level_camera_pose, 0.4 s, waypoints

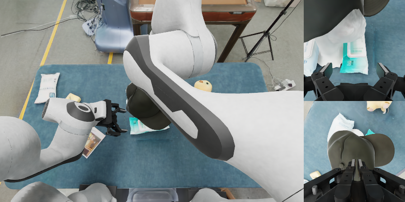R 3 513 302, -14 99 0, 64 10 -76, 6. L -134 733 218, 65 76 9, 13 1 -99, 85. Camera 862, -1 92 40, 100 1 0
R501628326486599500564510424006 L466683304565576509513501401085

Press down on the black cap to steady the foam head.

R494628329484599499570511429000 L469688305570570511515501401085
